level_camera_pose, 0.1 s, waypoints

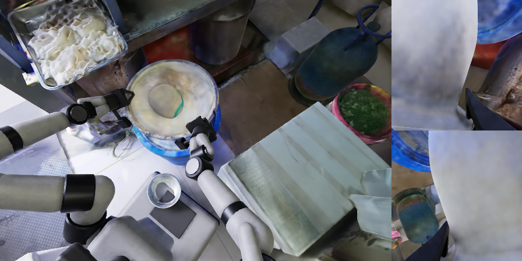R 35 701 276, 18 65 74, -60 -53 60, 14. L -263 704 391, 40 65 64, -85 53 0, 16. Camera 1324, 0 95 32, 100 0 0
R509675319518565574440447560014 L434676348540565564415553500016

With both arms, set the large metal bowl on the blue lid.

R504685319517565574439448560000 L429684348539566564414552499000
